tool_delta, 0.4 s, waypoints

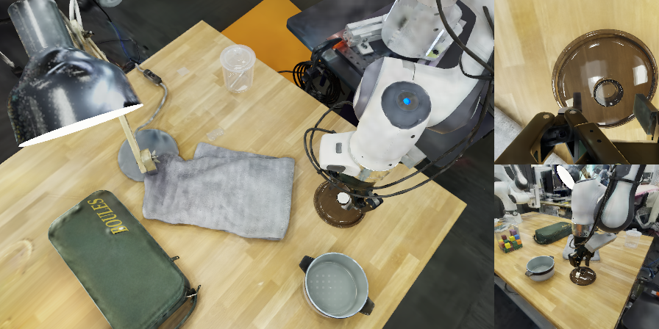R 215 736 292, -1 100 0, 58 0 -81, 55. Camera 786, 0 89 45, 100 0 0

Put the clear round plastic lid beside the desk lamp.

R508350443500500456490
